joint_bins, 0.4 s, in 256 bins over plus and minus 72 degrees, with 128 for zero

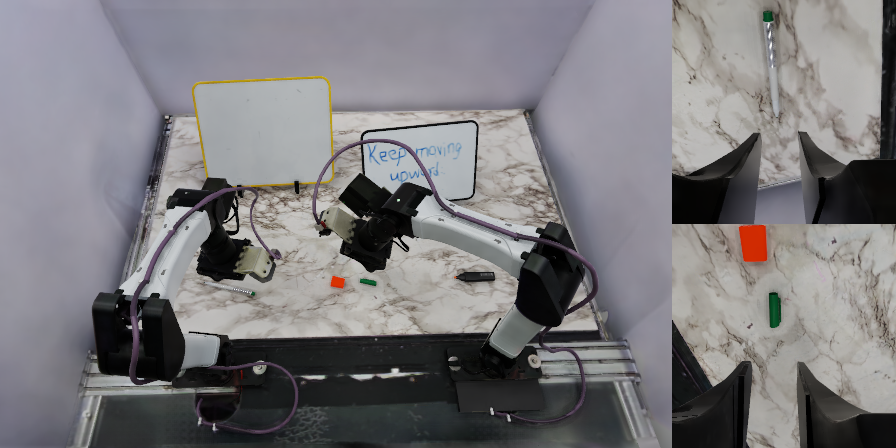R joints 51 96 78 -54 -7 -24, 207 -34 128, 7 32 -95, 97 -24 -1, 31. L joints -8 75 58 -77 8 97, 190 293 119, -10 -13 -99, -96 25 7, 27. Camera -175 50 956, 50 -1 -87, -2 -100 0

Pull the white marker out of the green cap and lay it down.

128 128 128 128 128 128 93 127 128 128 128 128 127 81
